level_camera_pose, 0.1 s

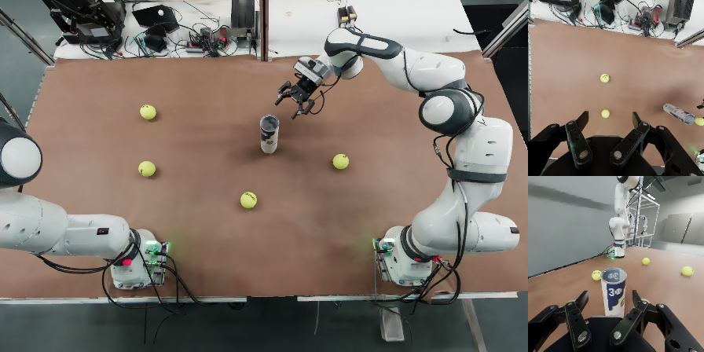R 73 850 595, -67 34 -66, -70 -1 71, 84. L -497 567 657, 4 100 3, 99 -5 14, 85. Camera 1065, -1 94 35, 100 1 0
R518713399433534434430499571084 L376642414504600503599495514085

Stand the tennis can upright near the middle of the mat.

done
